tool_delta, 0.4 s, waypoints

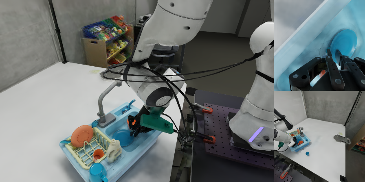R -13 566 483, -46 89 -3, -88 -46 -7, 17. Camera 640, 0 57 82, 100 0 0

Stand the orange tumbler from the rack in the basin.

R512588453518507475513
